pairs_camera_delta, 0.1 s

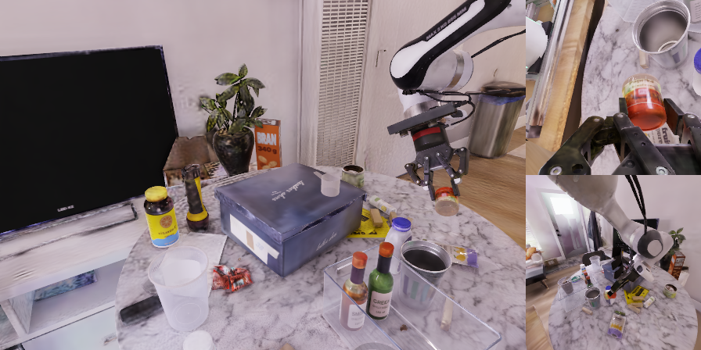R 414 43 736, 8 95 -31, -70 28 66, 45. Camera 577, -3 -89 -45

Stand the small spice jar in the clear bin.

position x=-39 y=+20 z=-44 rotation rx=+9.5 ry=+4.8 rz=-10.1 grip=-40
